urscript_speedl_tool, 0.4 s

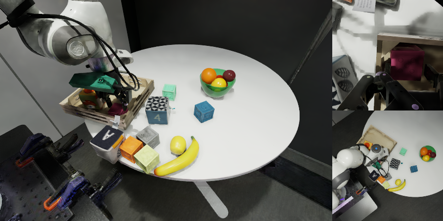R -199 416 467, -1 100 -1, -96 0 28, 62. Camera 478, -2 69 73, 100 3 0

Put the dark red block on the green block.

speedl(in_tool([0.004, 0.002, 0.021, 0.00, 0.00, 0.00]), a=5)
rq_move(73)
